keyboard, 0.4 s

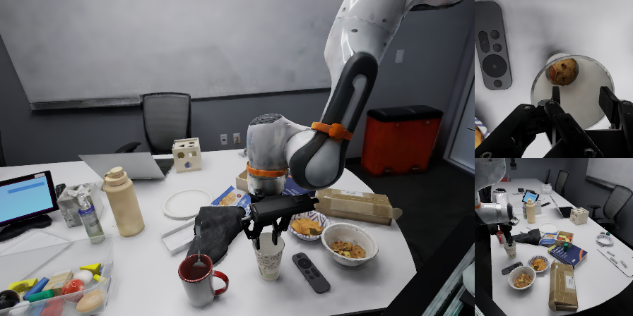R 43 493 515, -2 100 -4, -96 -3 -26, 46. Camera 615, -3 42 91, 100 7 0

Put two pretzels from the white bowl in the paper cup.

> a6 r63 w14 z40
